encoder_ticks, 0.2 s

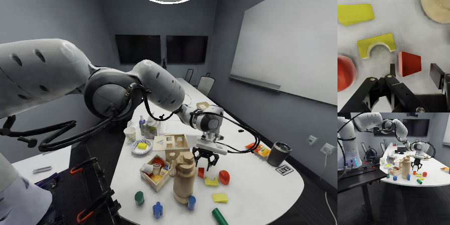R joints -18 74 -1 -57 -12 113 -39, 623 -255 52, -35 -10 -93, -43 90 7, 58. Camera 221 -412 597, 62 64 -45, 72 -70 -1
1846,2885,2038,1398,1915,3333,1600,58

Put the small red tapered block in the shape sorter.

1844,2881,2037,1366,1911,3374,1605,58
